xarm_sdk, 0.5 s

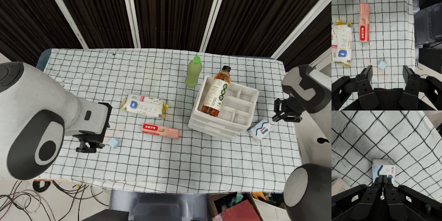R 574 -479 107, -19 15 -97, -72 -69 4, 1. L 374 197 313, 0 -14 -99, -100 4 0, 55. Camera 261 -10 861, 36 3 -93, 10 -99 0
right.set_servo_cartesian([573.9, -478.9, 106.5, 177.7, 13.8, -46.8])
right.set_gripper_position(13)
left.set_servo_cartesian([373.6, 197.1, 313.3, -179.9, -7.8, -92.2])
left.set_gripper_position(547)

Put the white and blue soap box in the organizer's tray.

right.set_servo_cartesian([577.7, -485.8, 100.5, 179.0, 17.7, -47.0])
right.set_gripper_position(524)
left.set_servo_cartesian([373.7, 197.1, 313.3, -180.0, -7.8, -92.2])
left.set_gripper_position(548)
